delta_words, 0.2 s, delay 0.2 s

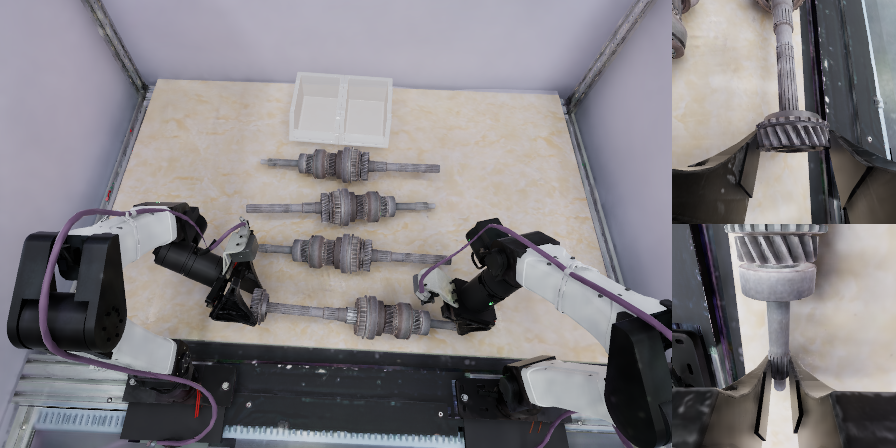R 245 814 199, -41 89 -22, 4 25 97, 17. L -149 767 229, 86 43 -27, -6 -44 -89, 67. Camera 840, 0 89 46, 100 0 0

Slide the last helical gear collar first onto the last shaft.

R left 1 up 1 near 2 tipnear 1 cw 2 tipright 1 close 17 L right 38 down 4 away 16 tipaway 4 ccw 3 tipright 1 close 17
